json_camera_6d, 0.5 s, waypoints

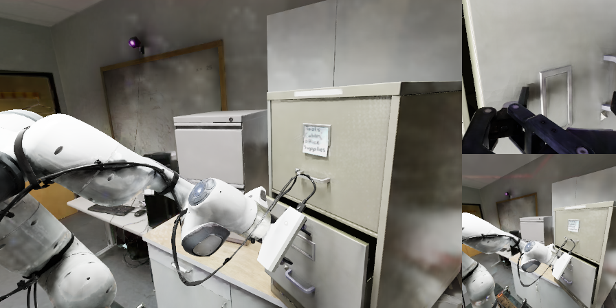R 187 255 631, 73 52 45, -55 83 -7, 87. Camera 756, -5 -97 -23
{"arm": {"position": [0.187, 0.255, 0.631], "rotation": [0.410, 0.196, -0.891, -0.549, 0.833, -0.069], "gripper": 0.087}}

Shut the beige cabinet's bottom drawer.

{"arm": {"position": [0.228, 0.247, 0.655], "rotation": [0.344, 0.197, -0.918, -0.533, 0.846, -0.019], "gripper": 0.088}}
